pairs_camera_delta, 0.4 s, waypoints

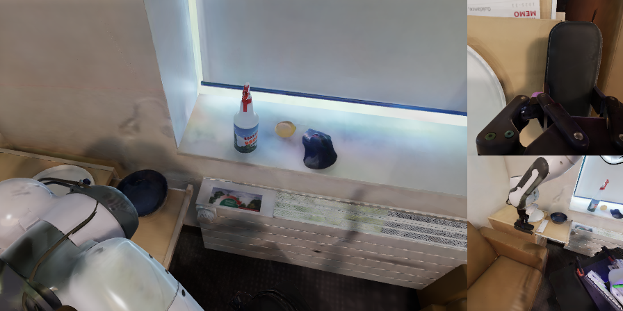R -612 303 951, 1 64 77, -20 75 -63, 52. Camera 988, 0 -61 -79

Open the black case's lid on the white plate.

position x=-9 y=-22 z=+20 rotation rx=+2.6 ry=-0.5 rz=-0.3 grip=-40
